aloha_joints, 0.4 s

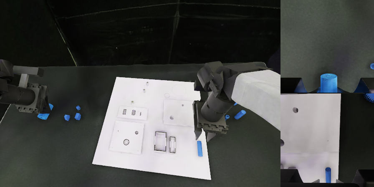R joints 3 111 85 -65 0 17, 313 -217 56, -2 0 -100, -23 -97 1, 34. L joints 14 127 104 -45 10 24, 473 354 38, 41 -8 -91, -20 -98 -1, 30. Camera 182 -21 533, 57 -1 -82, -7 -100 -4
[0.246, 2.213, 1.819, -0.782, 0.181, 0.414, 0.40, 0.061, 1.936, 1.486, -1.141, -0.002, 0.291, 0.45]

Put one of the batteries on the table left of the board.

[0.251, 2.217, 1.816, -0.772, 0.179, 0.414, 0.00, 0.071, 1.902, 1.453, -1.127, 0.000, 0.292, 0.46]
